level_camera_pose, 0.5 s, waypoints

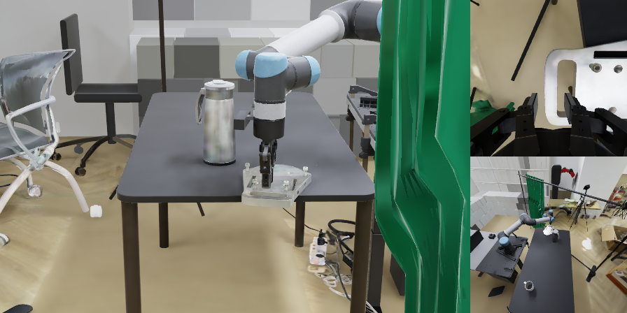R 83 542 1564, 0 100 0, 18 0 98, 34. Camera 614, 0 30 95, 100 -1 0
R521635641500600500518500598034

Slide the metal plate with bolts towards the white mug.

R521648641500600500518500598034
